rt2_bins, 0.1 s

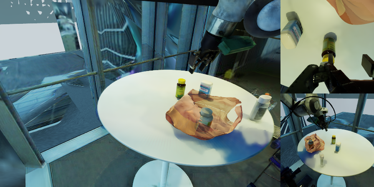R 634 62 205, 37 -6 -93, 9 100 -3, 54. Camera 281 567 404, 75 -45 -48, -53 -85 -2

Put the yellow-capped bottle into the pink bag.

0 134 125 127 128 127 124 97
